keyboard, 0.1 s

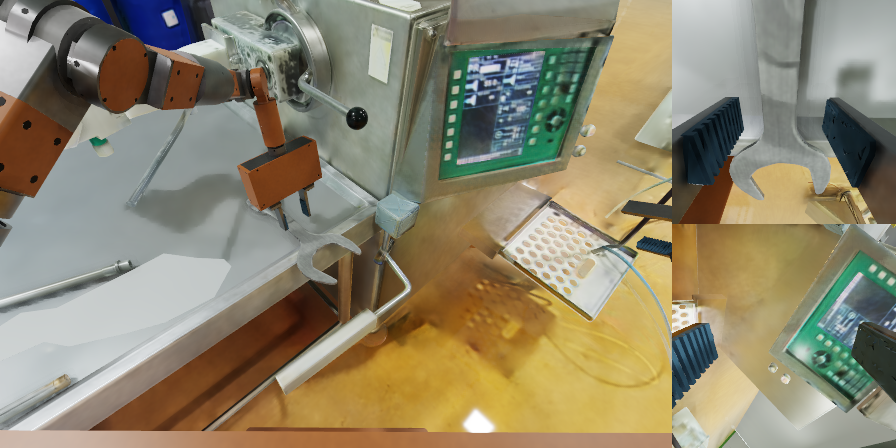R 503 389 356, -37 48 79, -65 -74 15, 88. L -94 513 505, 12 98 -13, 75 0 66, 54. Base. Camera 567, 0 73 69, 100 0 0

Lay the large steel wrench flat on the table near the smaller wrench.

L> f2
